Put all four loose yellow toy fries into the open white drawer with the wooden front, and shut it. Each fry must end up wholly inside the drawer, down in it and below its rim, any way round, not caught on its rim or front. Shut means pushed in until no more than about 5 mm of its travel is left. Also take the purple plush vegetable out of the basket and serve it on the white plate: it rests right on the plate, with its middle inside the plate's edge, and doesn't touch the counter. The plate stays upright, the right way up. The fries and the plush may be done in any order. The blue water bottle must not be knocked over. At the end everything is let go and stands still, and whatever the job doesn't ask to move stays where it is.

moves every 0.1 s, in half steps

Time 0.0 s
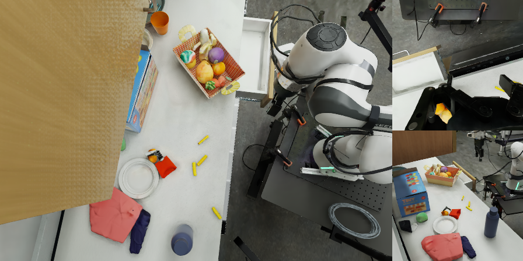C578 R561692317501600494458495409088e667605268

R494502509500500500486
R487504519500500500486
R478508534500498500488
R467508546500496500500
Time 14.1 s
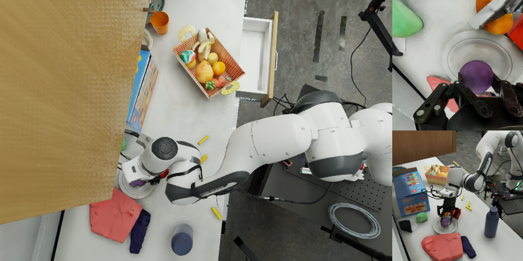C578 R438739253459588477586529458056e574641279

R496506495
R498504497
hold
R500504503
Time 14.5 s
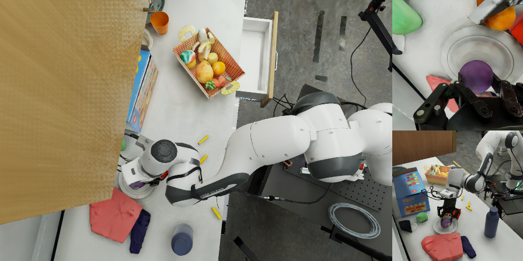C578 R438739252459588478586529458056e573642279

R501502504
R501502504
R502502503
R502502503
R502502503
R502502503
R502502503
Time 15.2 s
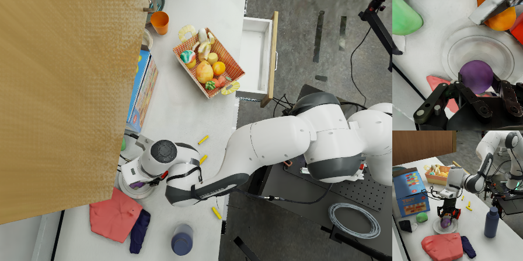C578 R437739252459588478586530458056e573642278

R502502503500500500518
R504502502500500500518
R504502502500500500518
R503500500500500500512
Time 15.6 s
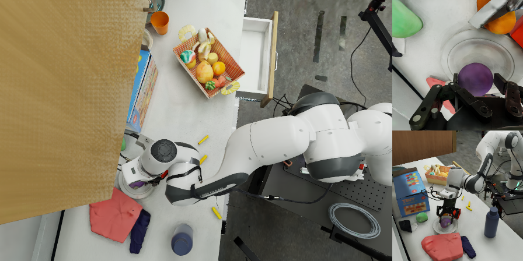C578 R438740253459589479586529458072e573642278

R506486498
R509476498
R521450505
R533426511
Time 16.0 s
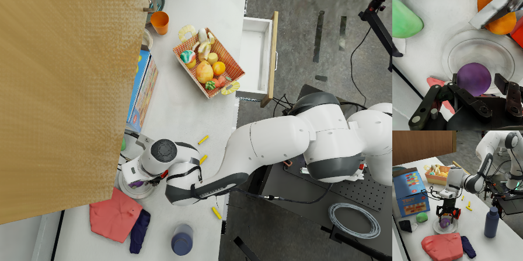C578 R437740253459589479586530458073e573642278

R550406518
R567398523500500497500
R588408525500504490500
R605420525499506486500
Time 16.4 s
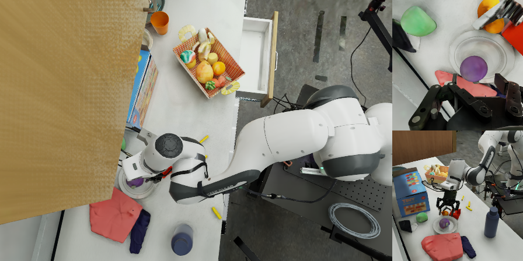C578 R440728256457588480585532457073e579634279

R619444524501508477500
R629460527501510474500
R633474529503514470500
R636482529504516472500
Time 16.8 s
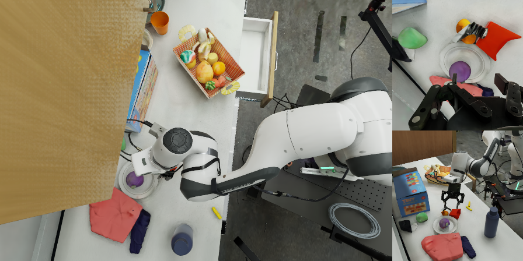C578 R455722260465592483585523452073e588623280

R635488528506516471500
R635490525507516472500
R634492523509516471500
R632492525509516471500
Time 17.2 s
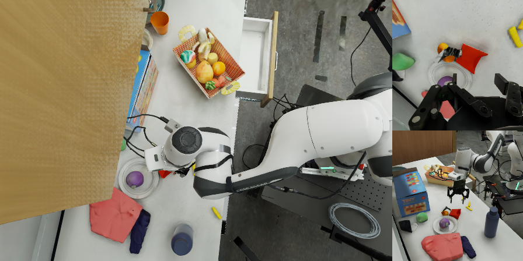C578 R468722264475596487583515446073e595617279

R629494524509518471500
R629494524510518473500
R627498524510518473500
R627502524511518475500
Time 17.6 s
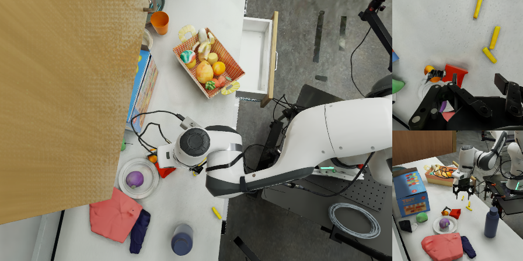C578 R485724268488599494579506438073e602613279

R620514521509516476500
R609522520509514478500
R585520514508510484500
R563524508506506488500
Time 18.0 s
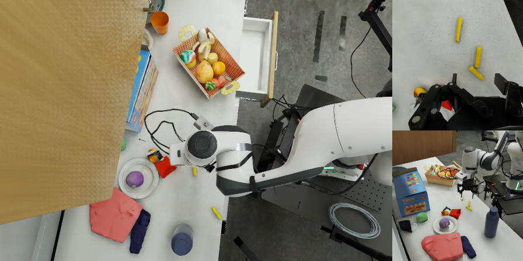C578 R496728271496600498575501433073e606611279

R547526503504504492500
R536524501502502493500
R527524500
R520520500
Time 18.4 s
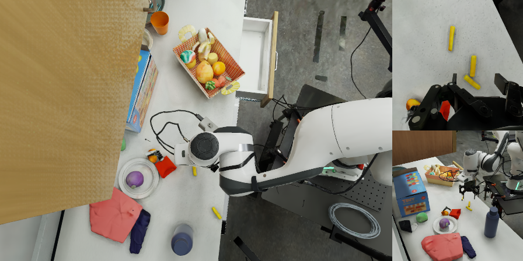C578 R501733272501600499573499432073e606611279

R512520499
R506518498
R503518498
R503520498
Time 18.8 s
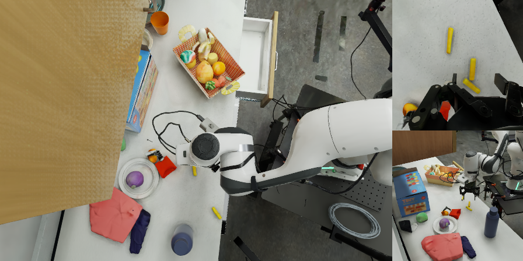C578 R502736272501600499573499432073e605611279

R503518498
R503512498
R503506498
hold
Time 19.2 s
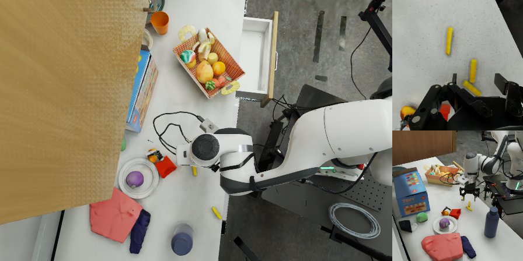C578 R502738272501600499573499432073e604612279

hold
R503498498
R503498498
R503496498
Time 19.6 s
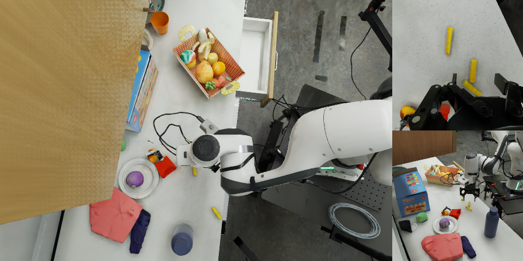C578 R502738272500600500574500432073e604612279

R502496499
R502496499
R502496499
R503496500
R503496500
R503496500
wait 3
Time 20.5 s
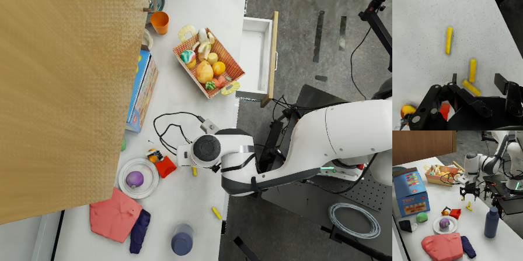C578 R502738272500600500574500432073e605611279

hold
hold
R499514498500502500468
R497526500500502500468
R496534498500502500471
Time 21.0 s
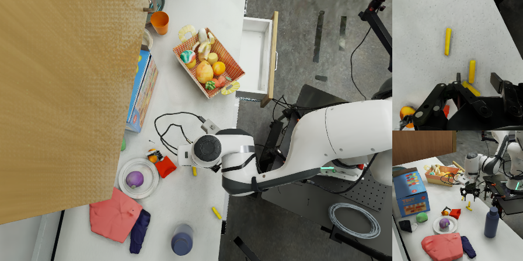C578 R503739272500600500573500432056e605611279

R493538498500502500482
R490534497500502500491
R489532498
R489530498
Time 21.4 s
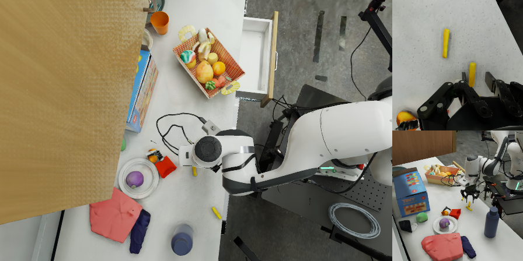C578 R504741272500600500573500431042e604612279

R489532498
R489532498
R489530498
R489524498
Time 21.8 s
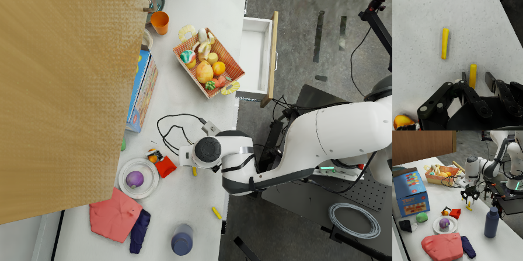C578 R504744272500600500572500431042e602613279

R489518498
R489514498
R489512498
R489512498
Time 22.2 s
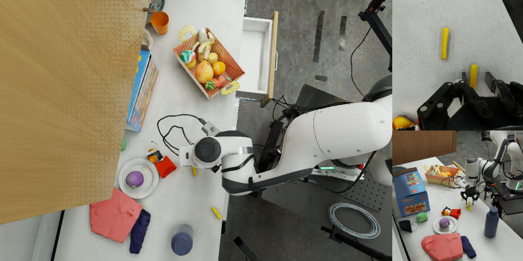C578 R503746272500600500572500431042e601613279

R490510497
R492506499
R492500499
R494498499
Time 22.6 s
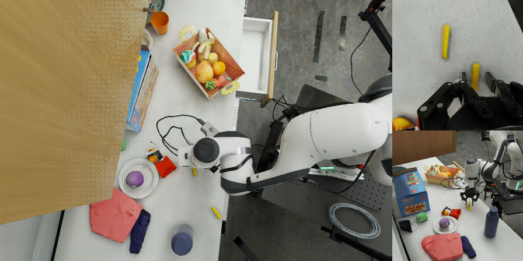C578 R502747272500600500572500431042e600614279

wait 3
R504498499
R504498499
R504498499
R504498502
R504498502
R504498502
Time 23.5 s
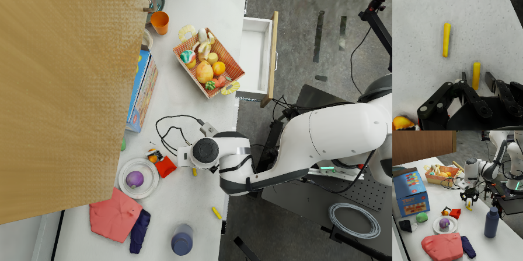C578 R502747272500600500572500431042e600614279

R504498502500500500460
R504498502500500500460
R504500502499500498461
R506500501499500498471
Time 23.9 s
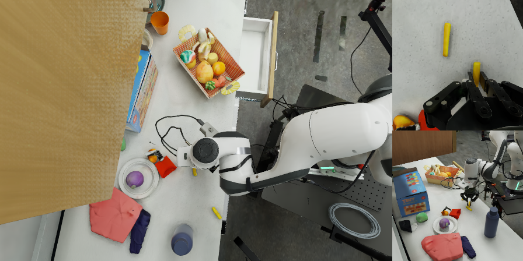C578 R502746271500600500572500431015e600614279

R504502502499500498481
R504502502500500500489
R504502502500500500489
R504502502500500500489
R504502502
R504502502
R504502502
R504502502
R504502502
R504502502
R503502500
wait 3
R502488499
R502474499
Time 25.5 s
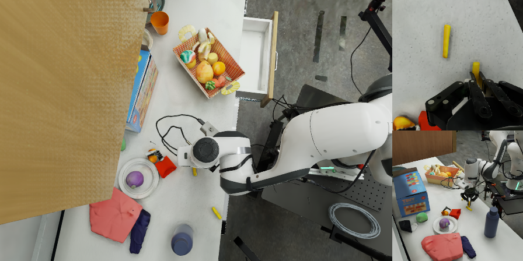C578 R502746272500600500572500431012e601614279

R504446502
R506418505500502500490
R520404520501506502490
R534402532501512504490
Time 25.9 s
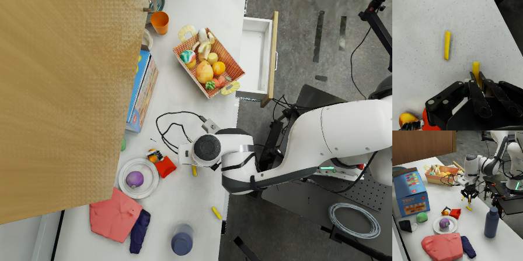C578 R504739274501600500571500430012e605611279

R550424548501516504490
R564444557501520504490
R572464561501522504490
R572474561500524507490
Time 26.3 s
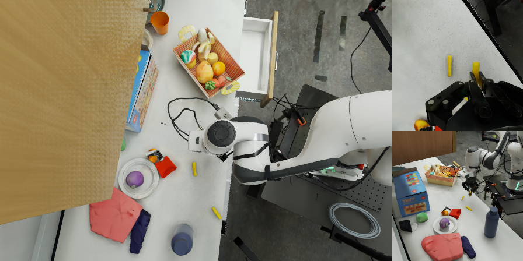C578 R512734282501600501566500425012e614607281

R569480561500524510490
R564482560501524512490
R561486562501524512490
R559486563501524512490
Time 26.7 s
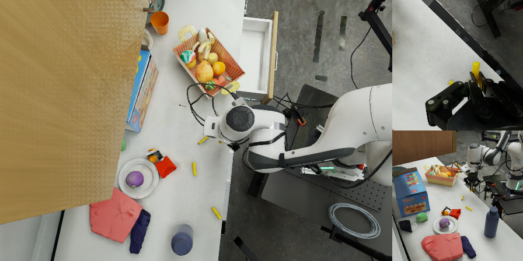C578 R524734292501600501557501418012e623604282

R554488567502524513490
R552490568502524513490
R551492569502524513490
R549492571504522512490
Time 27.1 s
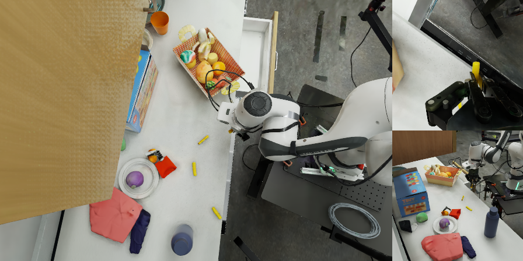C578 R534736302499600501547502412012e631602283

R546494573504522512490
R544496574504522512490
R541498576503522510490
R540500578503522510490
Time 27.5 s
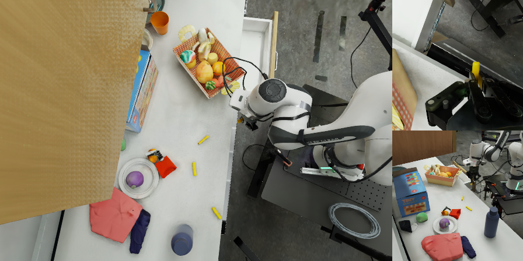C578 R545739314497600502536503407012e636602284

R535502581503522510490
R532506584503522510490
R528508586503520510490
R526510590503518508490
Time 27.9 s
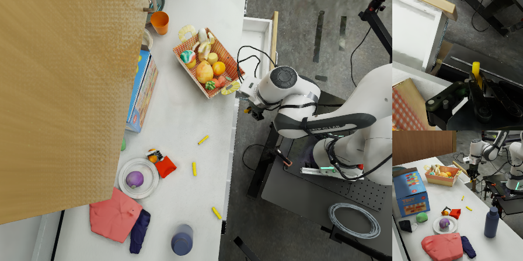C578 R554742325496600502524502403012e638602286

R521514593503518508490
R517520597502516506490
R512526601502516506490
R507532601501516504490
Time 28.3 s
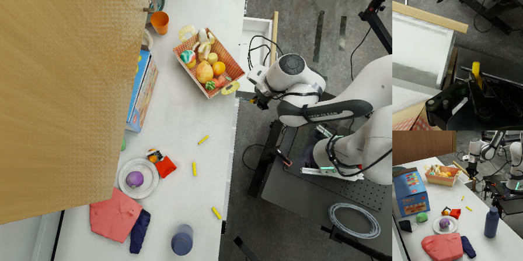C578 R561745336495600502514502401012e636602288

R500534604500518503490
R492536608501518502490
R486538612501518502490
R482542615503518500490
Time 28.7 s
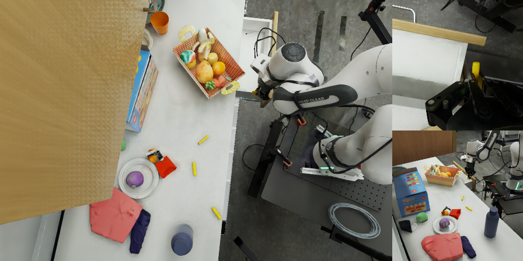C578 R565751347496600500504500400012e629604293

R481546616502516499490
R479550617502516499490
R475554618502516499490
R472556617503514498490
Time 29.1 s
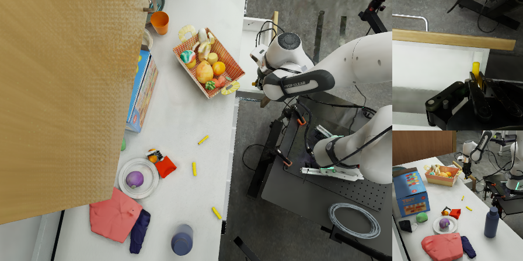C578 R566757358498600499496499400012e620607299

R470564611503514498490
R467570604503512498490
R465580590502510499490
R462582577503508500490
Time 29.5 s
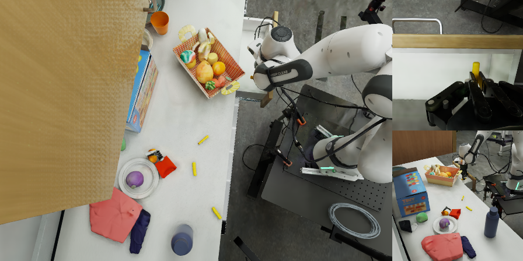C578 R567767371501600499488499401012e609615307

R463568562
R463562547
R463552537
R464544532504498505490
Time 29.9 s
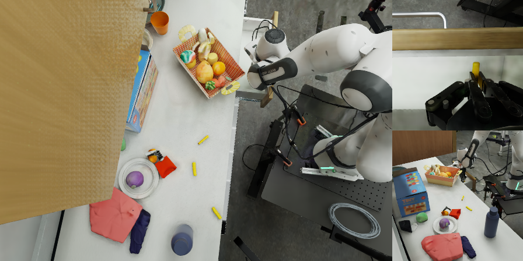C578 R567776374503600498486499401012e602621313

R465538530504498505490
R467530529505498506490
R467526529505500506490
R469522528505500506490
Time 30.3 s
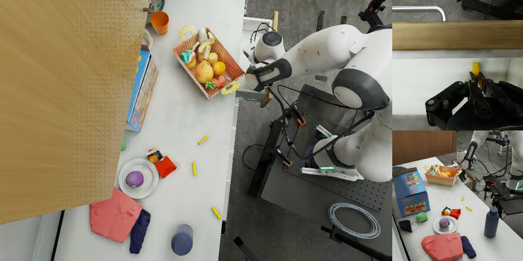C578 R566781374503600498486498401012e599625315

R470522527505500506490
R469522525505498506490
R469520525505498506490
R469514525505498506490
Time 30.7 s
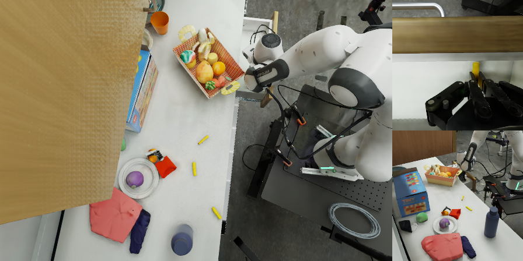C578 R566784374503600498486499401012e598626317

R469508525505500506490
R469504525503500508490
R469500525503500508490
R474500522504498505490
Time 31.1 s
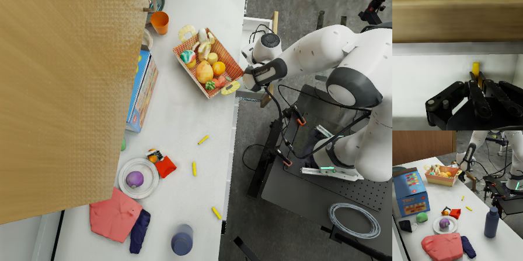C578 R564784376501600499486499401012e598627318

R485502516
R492504509
R498504501
hold
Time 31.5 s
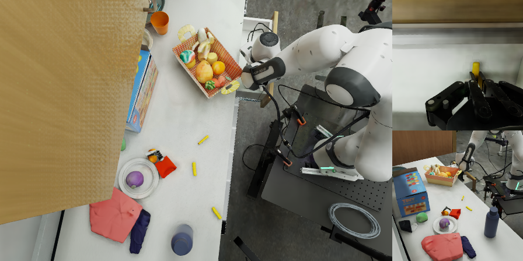C578 R562784378500600500487500401012e597628318

hold
hold
hold
hold
hold
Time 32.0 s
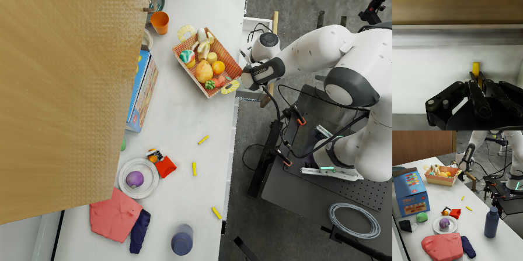C578 R562785378500600500487500401012e597629318

R500498500500500500531
R500498500500500500531
R504480499500500500529
R509462498500500500520
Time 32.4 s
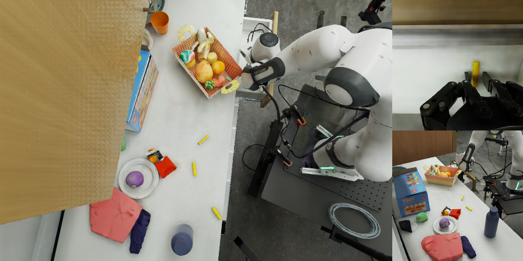C578 R562785378500600500487500401036e597628318

R514434495500500500511
R520406490
R526390471498496501500
R531380450496494501500
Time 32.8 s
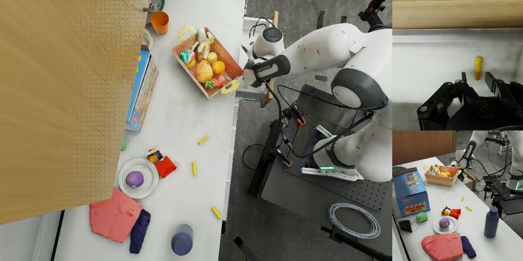C578 R562776380499600502487502401042e601624314

R532384429496492501500
R532390415494490499500
R528400403497488500500
R525408395497488500500
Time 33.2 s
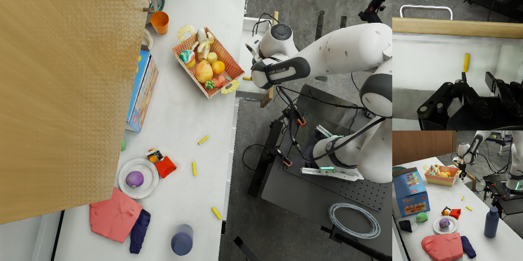C578 R563763373497600503493503400042e610614306

R520416389497488500500
R519420387497488500500
R516424387498486501500
R514426388498486501500
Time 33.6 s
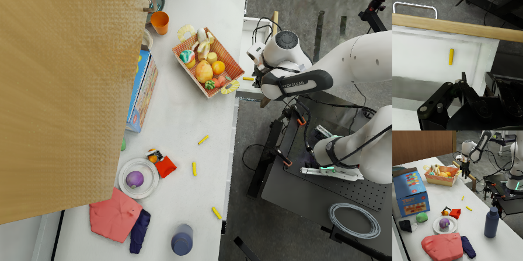C578 R562755362496600504500504400042e619608299

R513430389498486501500
R508434390498486501500
R501438390499484498500
R495440392499484498500
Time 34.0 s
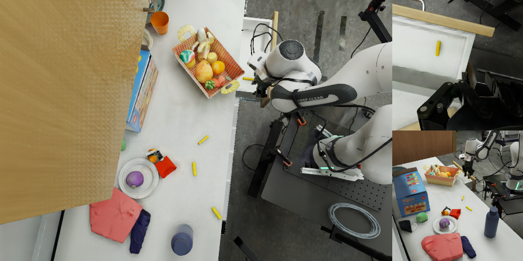C578 R560747349494600503509504400042e630604292

R490444395500484497500
R487446398500484497500
R483448403502484496500
R481452407502484496500
